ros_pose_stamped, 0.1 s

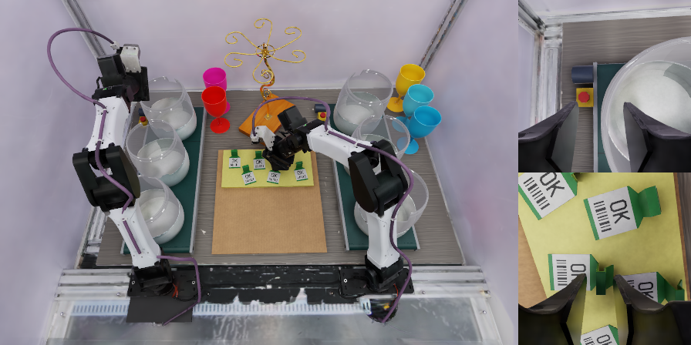R 373 -26 50, 12 58 -81, 98 -22 -1, 27. L 566 410 209, 84 6 -54, 0 -99 -12, 41. Camera -169 8 955, 49 2 -87, -1 -100 -2
right_pose: {position: {x: 0.3728, y: -0.0260, z: 0.0505}, orientation: {x: -0.742, y: -0.594, z: -0.238, w: 0.199}}
right_gripper: {position: 0.0274}
left_pose: {position: {x: 0.5662, y: 0.4104, z: 0.2091}, orientation: {x: -0.878, y: 0.027, z: -0.475, w: 0.051}}
left_gripper: {position: 0.0407}

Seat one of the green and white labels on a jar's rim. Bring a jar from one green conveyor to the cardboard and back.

right_pose: {position: {x: 0.3739, y: -0.0263, z: 0.0487}, orientation: {x: -0.745, y: -0.590, z: -0.241, w: 0.199}}
right_gripper: {position: 0.0263}
left_pose: {position: {x: 0.5674, y: 0.4088, z: 0.2009}, orientation: {x: -0.881, y: 0.028, z: -0.470, w: 0.050}}
left_gripper: {position: 0.0402}
